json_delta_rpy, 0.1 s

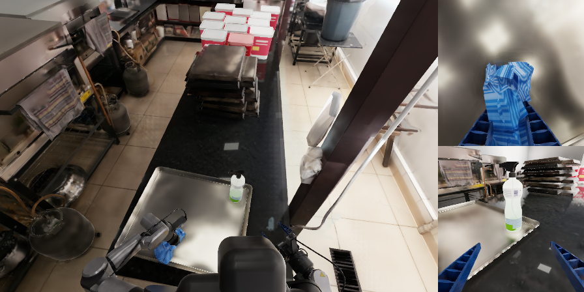R 350 -241 163, 86 49 -14, 49 -87 0, 100. L 363 262 26, 19 -18 -97, -70 -71 0, 33. Camera -61 57 1240, 67 -3 -74, -3 -100 2

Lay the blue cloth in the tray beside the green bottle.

{"right": {"grip": 1.00}, "left": {"position": {"x": 0.3, "y": 0.0, "z": 0.3}, "rotation": {"roll": -0.2, "pitch": -0.1, "yaw": 0.2}, "grip": 0.00}}
